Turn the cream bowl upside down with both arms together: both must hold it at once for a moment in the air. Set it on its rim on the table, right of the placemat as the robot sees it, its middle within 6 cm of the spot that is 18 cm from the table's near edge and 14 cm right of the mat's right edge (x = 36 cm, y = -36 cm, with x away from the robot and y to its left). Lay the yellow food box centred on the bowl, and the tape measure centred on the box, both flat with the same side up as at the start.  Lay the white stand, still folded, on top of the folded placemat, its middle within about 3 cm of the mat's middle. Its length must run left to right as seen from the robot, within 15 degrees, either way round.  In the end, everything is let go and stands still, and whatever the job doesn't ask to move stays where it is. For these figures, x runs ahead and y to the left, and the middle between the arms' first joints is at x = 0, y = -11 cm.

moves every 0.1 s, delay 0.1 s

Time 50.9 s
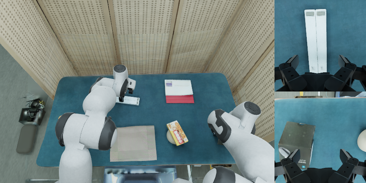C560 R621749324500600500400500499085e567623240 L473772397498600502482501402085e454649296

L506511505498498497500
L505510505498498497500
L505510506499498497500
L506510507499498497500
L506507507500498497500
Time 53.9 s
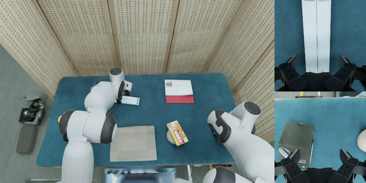C560 R621749324500600500400500499085e567623240 L467785399500600499484499401085e453657302

L500513504
L500512504
L500512504
L501509504
L501506504
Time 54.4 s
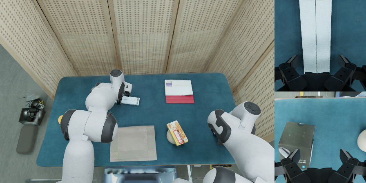C560 R621749324500600500400500499085e567623240 L467788399500600499484499401085e453658303

L501504504
L501503505
L500502505
L500503504
L500503502
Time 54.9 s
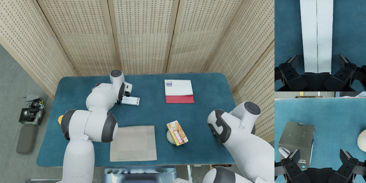C560 R621749324500600500400500499085e567623240 L467789399500600500484500401085e453659304

L500502501
hold
hold
hold
hold
L500499499500500500460
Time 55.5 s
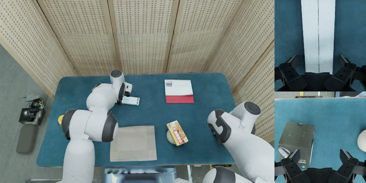C560 R621749324500600500400500499085e567623240 L467790400500600500484500401085e454659304

L500499499500500500460
L500499499500500500460
L500499499500500500460
L500499499500500500460
L500500498500500500460
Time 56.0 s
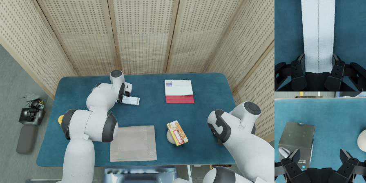C560 R621749324500600500400500499085e567623240 L467789400500600500484500401055e453659304

L500486499500500500460
L500472499
L502455489500499500490
L505440478
L507444461499498501490
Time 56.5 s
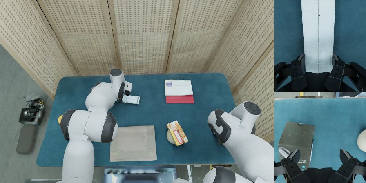C560 R621749324500600500400500499085e567623240 L468785401501600501484502401055e453657302

L510455447498497501490
L510468438498496502490
L507480444498496502490
L506487446499496503490
L505489448500496503490
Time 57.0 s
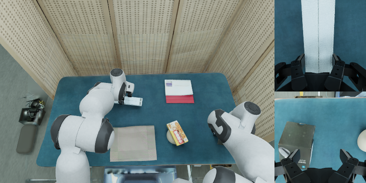C560 R621749324500600500400500499085e567623240 L473772388503600500485500401055e453645291

L506490446501495503490
L504490454501496503490
L504490453501496503490
L504490451501497503490
L505491448502496503490
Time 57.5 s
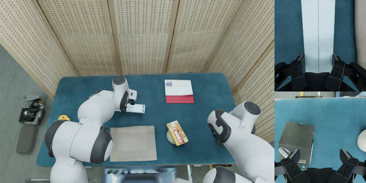C560 R621749324500600500400500499085e567623240 L477772373503600498489499401055e453638283

L504491455502497503490
L505491453502497503490
L505490451502497503490
L506491448502497503490
L504491456502497503490
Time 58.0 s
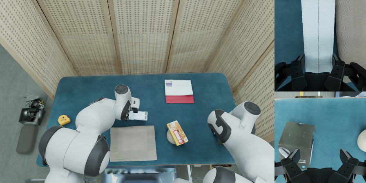C560 R621749324500600500400500499085e567623240 L482771357502600498493499400055e452633274

L505491454502497502490
L505492453502497502490
L506493449502497502490
L504493457502498502490
L504495455502498502490
